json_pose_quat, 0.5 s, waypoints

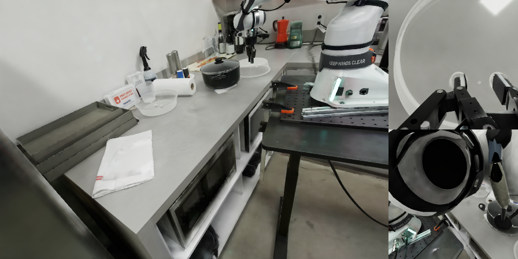R 418 -647 77, 0 0 -100, -51 86 0, 40. Camera 113 729 472, 46 -71 -54, -88 -43 -18
{"arm": {"position": [0.418, -0.647, 0.077], "rotation": [0.000, -0.263, 0.965, -0.002], "gripper": 0.040}}

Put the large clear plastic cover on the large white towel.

{"arm": {"position": [0.419, -0.594, 0.235], "rotation": [-0.002, -0.274, 0.962, 0.004], "gripper": 0.002}}
